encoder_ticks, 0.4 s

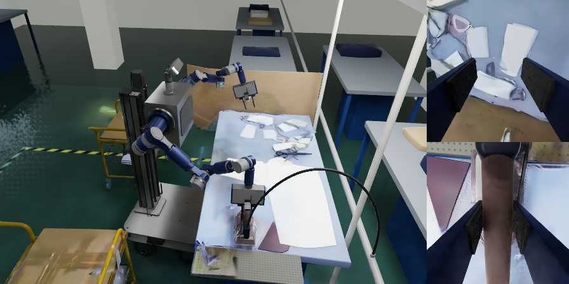R joints -45 91 113 -85 -30 119 47, 566 -450 117, 2 -17 -99, -99 -16 1, 30. L joints -127 -32 116 -132 -64 109 32, 458 483 220, 30 4 -95, -94 -14 -30, 53. Torso joints 507. Base. Head 6 52. Camera 647 -1525 1284, -18 81 -56, 98 22 0
1535,3084,3337,1083,1704,3405,2586,30,601,1686,3366,545,1321,3291,2408,53,507,0,0,2048,2115,2639

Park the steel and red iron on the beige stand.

1532,3041,3340,1089,1758,3398,2465,0,601,1686,3366,545,1321,3291,2408,53,507,0,0,2048,2115,2639
